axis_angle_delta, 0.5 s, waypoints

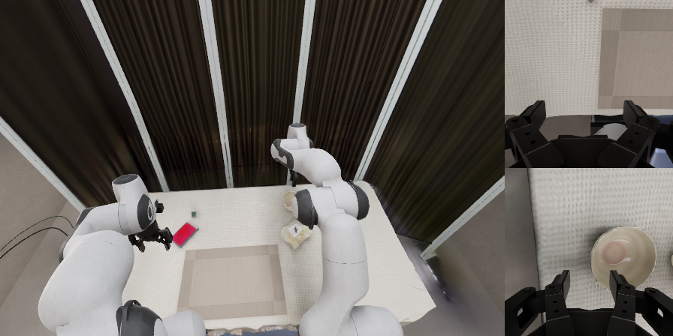R 710 -253 130, -17 1 -99, -99 2 17, 46. L 315 350 259, -20 1 -98, 0 -100 -1, 85. Camera -109 -19 1086, 70 -2 -71, -6 -100 -4

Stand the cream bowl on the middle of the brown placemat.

right position: -1.3 0.0 -5.1; rotation: 0.01 1.00 0.00 0.6; gripper: 4.6
left position: 0.0 -0.1 0.0; rotation: 0.13 -0.67 -0.73 0.1; gripper: 8.5
